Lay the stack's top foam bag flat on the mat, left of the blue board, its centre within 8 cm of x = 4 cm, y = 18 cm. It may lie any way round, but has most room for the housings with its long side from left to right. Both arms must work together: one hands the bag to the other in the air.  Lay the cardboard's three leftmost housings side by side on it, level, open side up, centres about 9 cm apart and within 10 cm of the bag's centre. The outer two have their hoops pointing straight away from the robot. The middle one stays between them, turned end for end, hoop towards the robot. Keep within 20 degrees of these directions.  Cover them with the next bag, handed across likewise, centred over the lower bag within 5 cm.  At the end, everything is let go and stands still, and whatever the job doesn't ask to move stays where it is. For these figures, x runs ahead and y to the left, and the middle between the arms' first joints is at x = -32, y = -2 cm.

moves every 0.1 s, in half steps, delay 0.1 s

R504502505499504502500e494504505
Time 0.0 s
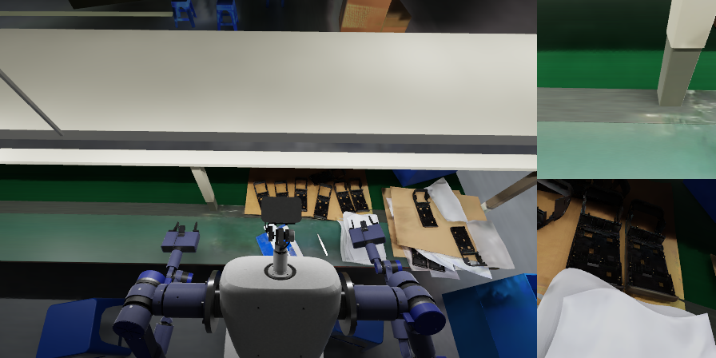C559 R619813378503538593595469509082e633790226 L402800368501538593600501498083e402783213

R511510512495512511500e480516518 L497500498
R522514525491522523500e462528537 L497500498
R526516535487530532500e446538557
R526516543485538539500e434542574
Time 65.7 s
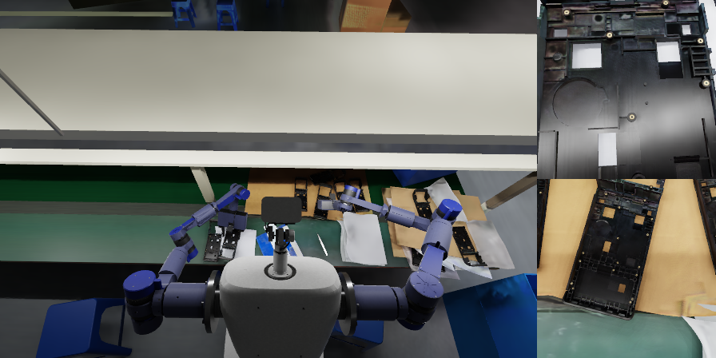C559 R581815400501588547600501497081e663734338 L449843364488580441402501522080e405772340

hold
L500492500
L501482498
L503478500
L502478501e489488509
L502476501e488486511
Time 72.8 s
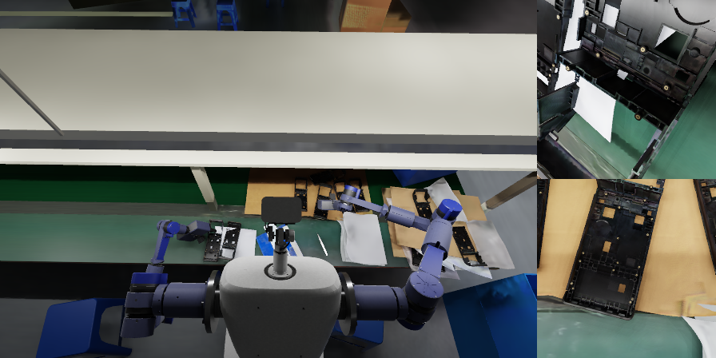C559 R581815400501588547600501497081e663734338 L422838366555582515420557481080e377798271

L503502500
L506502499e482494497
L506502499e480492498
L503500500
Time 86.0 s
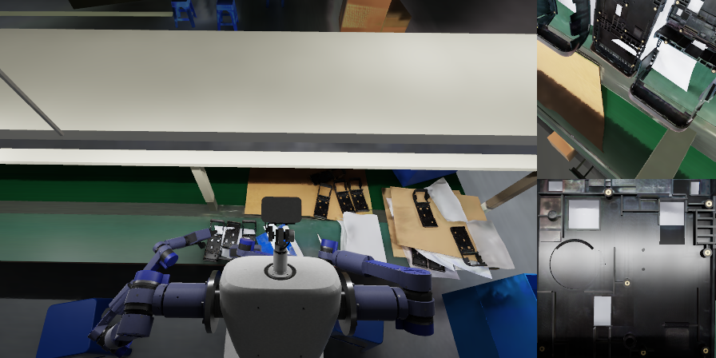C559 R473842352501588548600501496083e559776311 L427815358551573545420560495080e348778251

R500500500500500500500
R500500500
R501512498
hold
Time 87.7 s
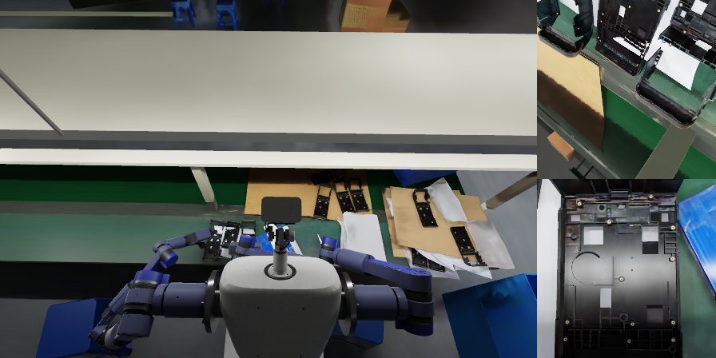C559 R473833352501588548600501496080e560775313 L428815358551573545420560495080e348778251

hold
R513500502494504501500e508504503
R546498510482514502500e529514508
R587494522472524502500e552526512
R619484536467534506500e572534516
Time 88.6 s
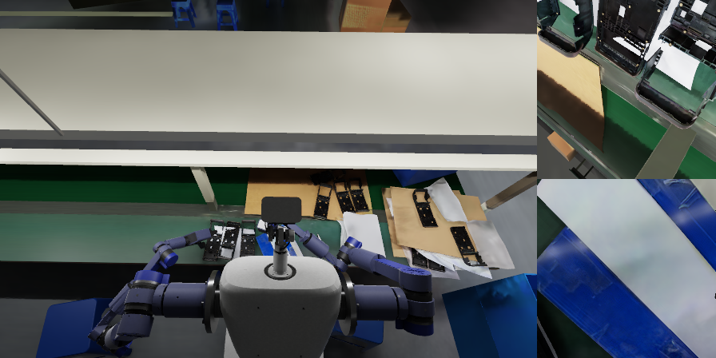C559 R515823366504599513592502460080e582783318 L428815358551573545420560495080e348778251

R578474525492514504500e545510505
R530492509e519504501
R506500502
hold
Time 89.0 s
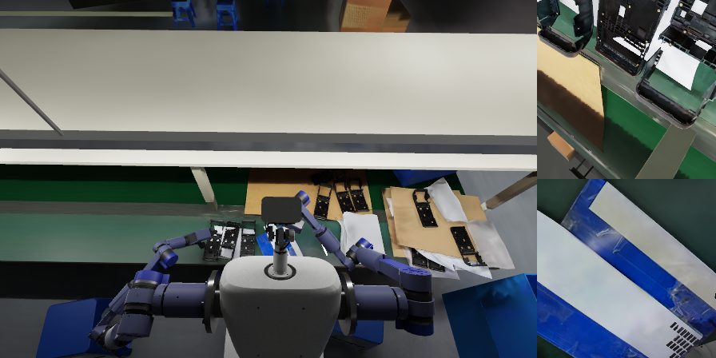C559 R525820369502599510589503454080e590785319 L428815358551573545420560495080e348778251

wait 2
R511506505499506502500e509504497
R546524525497520505500e535512495
R593546548494538508500e567518491
R641560567493552510500e596522484
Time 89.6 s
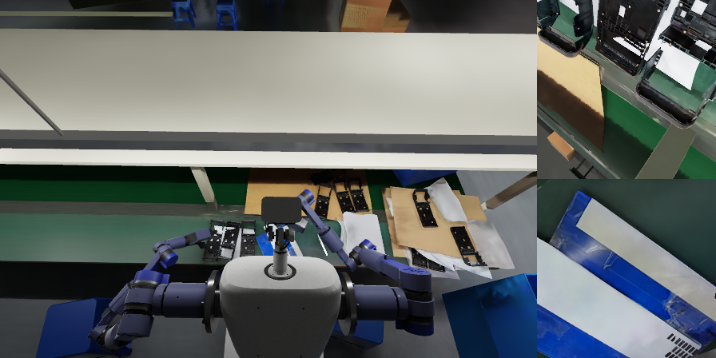C559 R535825374500600507581504441080e599787317 L428815358551573545420560495080e348778251

R685562577498564510500e620520479
R718550583502572511500e633512473
R742532583507572507500e638502469
R751508580514570505500e635490467
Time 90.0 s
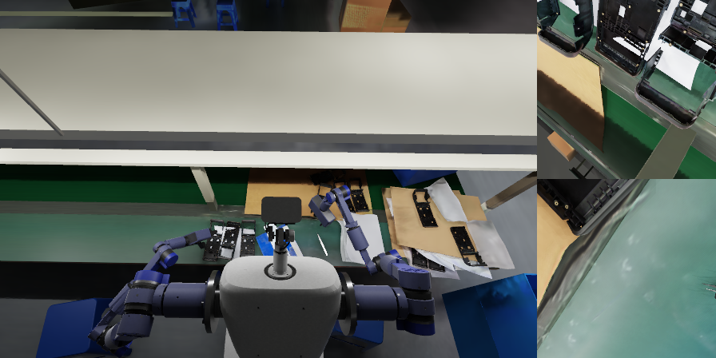C559 R580835392495599510540511409080e624789312 L428815358551573545420560495080e348778251

R742484569518564503500e625482468
R711466554519552501500e605476471
R663462538517538500500e579478477
R596472520510522500500e546486486
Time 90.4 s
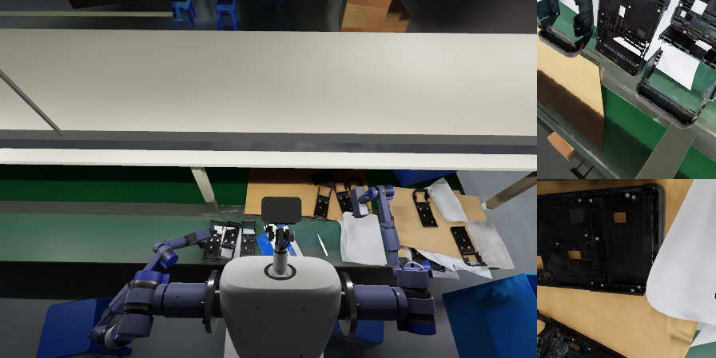C559 R626829405500597525501525403080e645786307 L428815358551573545420560495080e348778251

R534490507503508500500e518494495
R506498502
hold
hold
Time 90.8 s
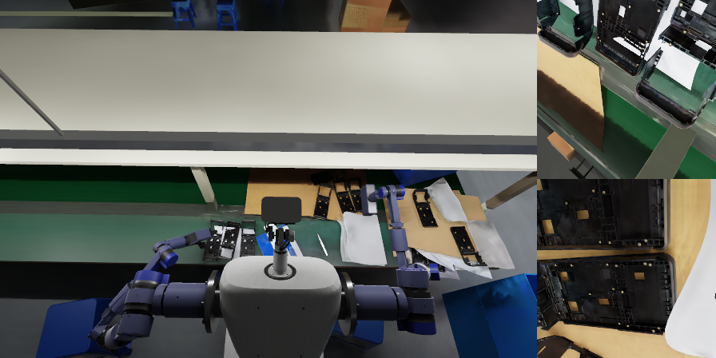C559 R630828405501597526497526403080e649785306 L428815358551573545420560495080e348778251

hold
R500510503
R500518510
R501520513
R499520512
R499520512
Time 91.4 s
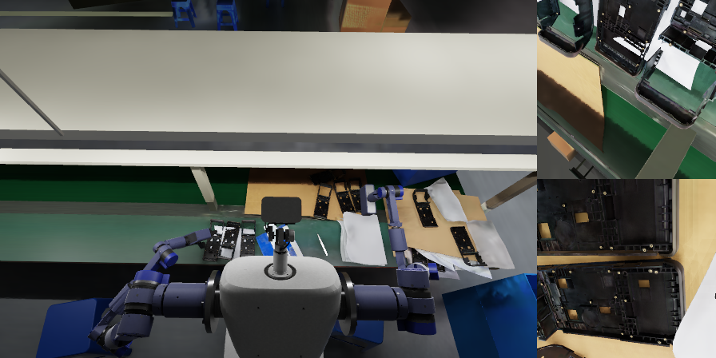C559 R630832407501597526496526403080e648785306 L428815358551573545420560495080e348778251

R499518512
R500518510
R500520507
R500520503
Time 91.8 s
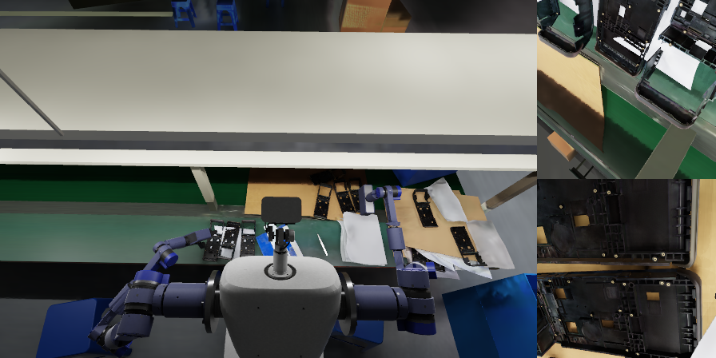C559 R630836409501597526496526403080e647785307 L428815358551573545420560495080e348778251

R500518500
R500518500
R500520500
R500512490
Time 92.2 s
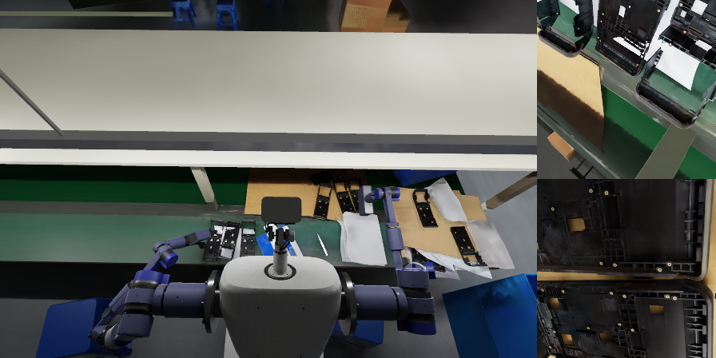C559 R630840410501597526496526404080e646786306 L428815358551573545420560495080e348778251

R499502477
R498500474
R501500474
R501502474
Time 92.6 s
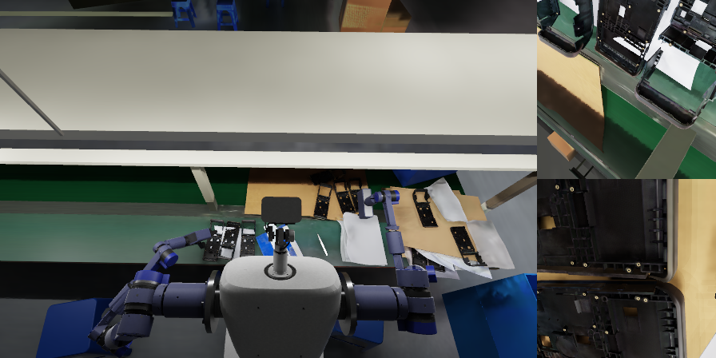C559 R630840405501597526497526404080e647787302 L428815358551573545420560495080e348778251

R501502474
R500500476
R500500476
R500502483
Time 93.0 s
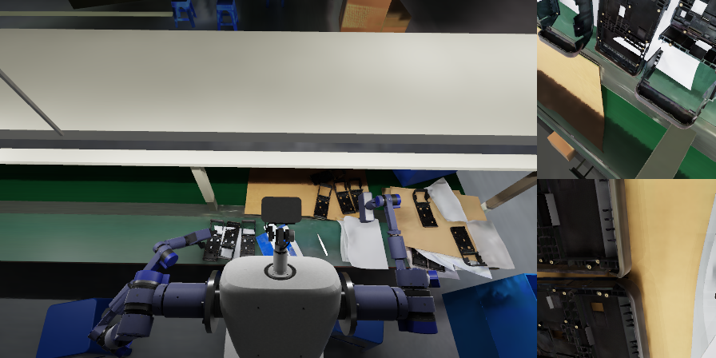C559 R630840400501597526497526404080e649788298 L428815358551573545420560495080e348778251

R500502486
R499500484
R500500483
R500490493
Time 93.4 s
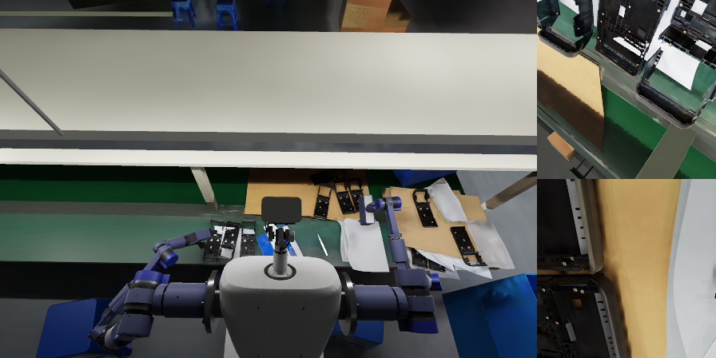C559 R629841397501597526497526404080e650789295 L428815358551573545420560495080e348778251

R502480501
R500476503
R500476503
R500476503
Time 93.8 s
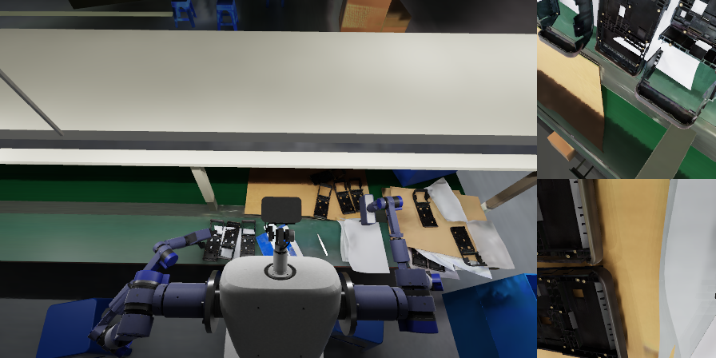C559 R629836396501597526497526403080e651788296 L428815358551573545420560495080e348778251

R500476503
R500486503
R500496503
hold
